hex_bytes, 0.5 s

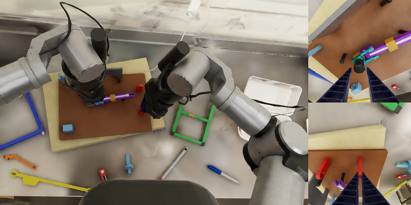R 72 788 248, -26 96 -4, 14 0 -99, 8. L -106 785 272, 0 100 0, 89 0 -45, 35. Camera 878, 13 94 32, 99 -14 0

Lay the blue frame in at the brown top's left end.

800800800800800800FFF7A775F6E77C17DF421A6B
